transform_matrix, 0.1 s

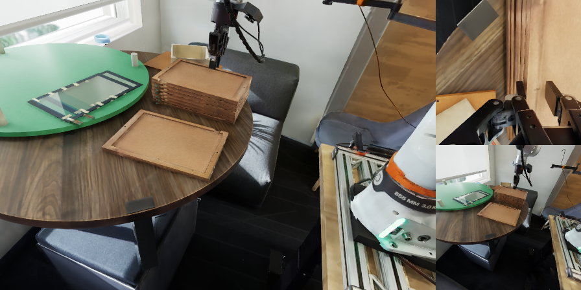R 542 -215 87, -1 30 -95, -4 95 30, 29. Camera 295 485 391, 21 -74 -65, -93 -36 12
matrix: -0.999 -0.045 -0.008 0.542 -0.045 0.952 0.303 -0.215 -0.006 0.303 -0.953 0.087; gripper: 0.029

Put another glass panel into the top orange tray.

matrix: -0.999 -0.046 -0.012 0.542 -0.048 0.955 0.294 -0.216 -0.002 0.294 -0.956 0.093; gripper: 0.030
